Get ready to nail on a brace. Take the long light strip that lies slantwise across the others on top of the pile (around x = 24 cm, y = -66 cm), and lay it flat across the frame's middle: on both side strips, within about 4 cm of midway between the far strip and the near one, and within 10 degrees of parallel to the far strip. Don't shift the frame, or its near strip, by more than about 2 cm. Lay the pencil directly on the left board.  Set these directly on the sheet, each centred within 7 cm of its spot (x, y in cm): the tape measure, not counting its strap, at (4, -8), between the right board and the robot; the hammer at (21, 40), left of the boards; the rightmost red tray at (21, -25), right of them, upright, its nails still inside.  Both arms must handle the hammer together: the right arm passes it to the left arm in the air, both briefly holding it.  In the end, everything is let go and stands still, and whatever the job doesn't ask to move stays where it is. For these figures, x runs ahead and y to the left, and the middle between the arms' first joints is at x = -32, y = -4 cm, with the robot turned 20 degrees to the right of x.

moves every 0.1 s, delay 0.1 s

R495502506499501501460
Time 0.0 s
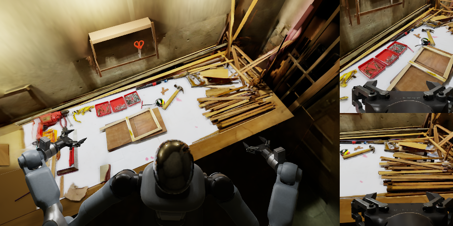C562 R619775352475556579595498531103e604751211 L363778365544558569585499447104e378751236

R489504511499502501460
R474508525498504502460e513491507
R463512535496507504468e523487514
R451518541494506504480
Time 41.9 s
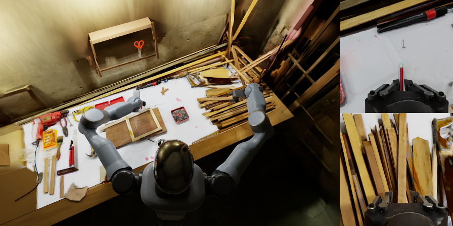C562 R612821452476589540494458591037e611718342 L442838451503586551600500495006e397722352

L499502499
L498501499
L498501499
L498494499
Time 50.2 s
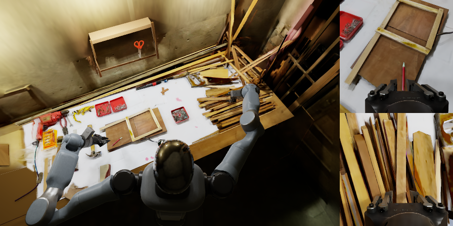C562 R612829457476589540495458591037e605728348 L393810365535586537574499432021e368728248

R501504502500500500464 L464484486499495501500
R500501501500500500464 L476489492500497501500
R500500500500500500474 L491495496
R500500500500500500478 L495499498
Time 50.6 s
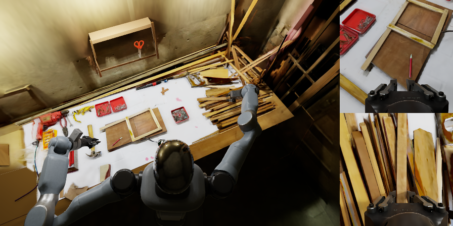C562 R612831458477589540495458591023e603730349 L382804361532586539577500436021e371725242

R499494499500500500478
R499487498500500500478
R499472496
R499463494
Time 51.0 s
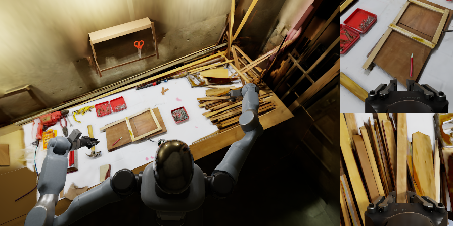C562 R611827457477589540495458591023e605727348 L381803361532586539577500436021e371725241

R497467496
R496479496
R498492496e506496494
R501497498e505501496
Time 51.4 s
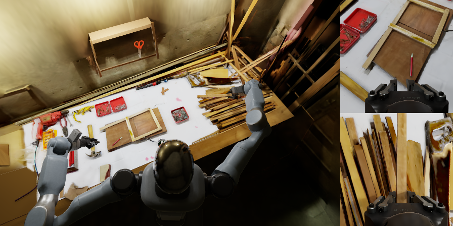C562 R611816456477589540495458590023e609718344 L381804360532586539577500436021e371725241

hold
R500502499
hold
hold
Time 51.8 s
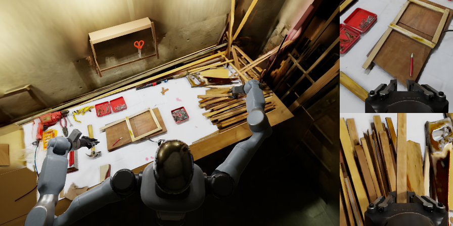C562 R611816456476589540495458590023e610718343 L381804360532586539577500437021e371725241

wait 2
R494500498
R486500496
R467499492500497501490
R453499488500496500490
R439499485499495500490
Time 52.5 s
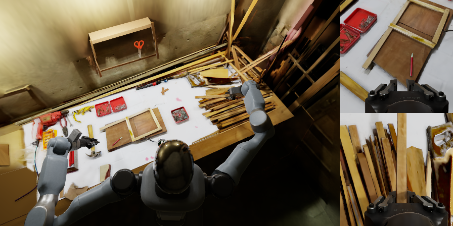C562 R604816453477589540494458590023e611714341 L381804360532586539577500437021e371725241

R431499482499494501490
R431500481499494501490
R432500481499494500490
R432500482499494500490
